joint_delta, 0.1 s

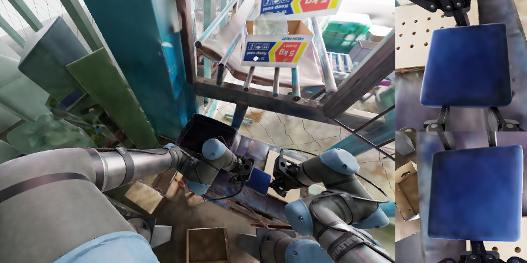R joints -72 -61 -153 -53 104 -49, 248 -300 96, 1 25 -97, 92 -38 -9, 0. L joints -122 -106 -130 -15 62 79, 291 -185 89, -2 -56 -83, -90 37 -23, 46. Camera 69 3 778, 56 7 -83, 8 -100 -4

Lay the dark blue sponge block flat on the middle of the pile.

R353447523524491348500 L442428600500520439499
